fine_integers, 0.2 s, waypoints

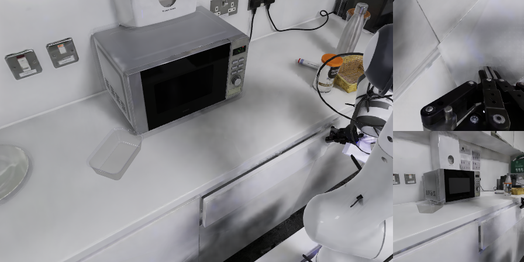R 335 -388 -80, 60 0 -80, 57 70 43, 0. Camera -54 444 741, 59 -38 -71, -53 -85 0
33474,-38815,-7978,9739,23266,3238,13

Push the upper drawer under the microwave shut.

36860,-39092,-7712,9403,23038,3416,30
